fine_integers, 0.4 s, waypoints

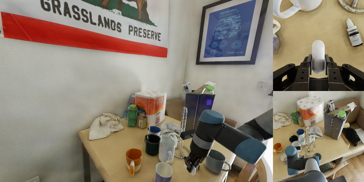R 384 73 80, 17 -5 -98, -26 -97 1, 21. Camera 196 585 540, 76 -61 -20, -62 -78 4
38405,7297,8007,30756,-4051,2669,2055

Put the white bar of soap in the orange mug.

43228,10693,17025,31282,-1241,863,841
